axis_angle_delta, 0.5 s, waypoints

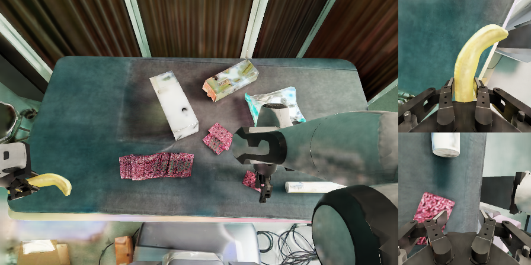R 334 -238 31, -59 0 -81, -81 -1 59, 60. L 341 481 162, -1 0 -100, -94 -35 1, 35. Camera 190 -27 856, 41 1 -91, 0 -100 0

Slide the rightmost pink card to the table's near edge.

right position: -3.8 -2.3 -0.6; rotation: -0.04 -0.99 0.09 2.0; gripper: 6.0
left position: 0.0 -0.1 0.1; rotation: -0.52 -0.73 -0.45 0.9; gripper: 3.5
